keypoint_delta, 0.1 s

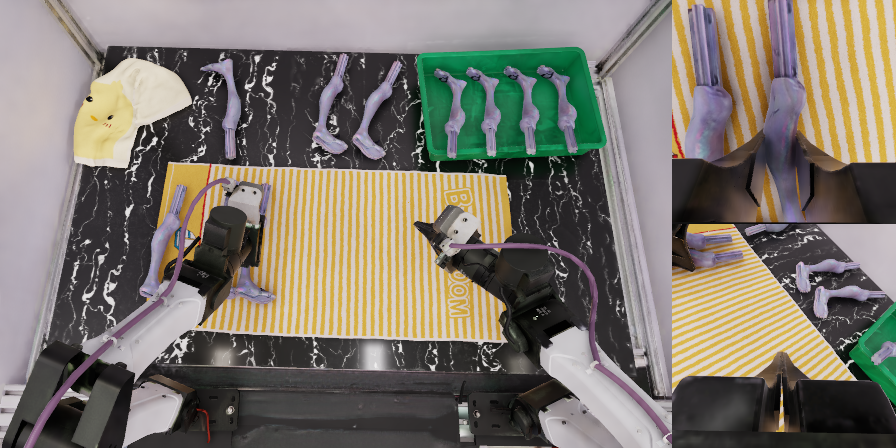R 147 745 237, -71 25 65, 61 -23 76, 0. L -161 885 255, 16 72 67, 97 0 -22, 26. Camera 911, 1 95 31, 100 -1 0

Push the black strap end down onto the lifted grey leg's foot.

L500499500475501506527500495
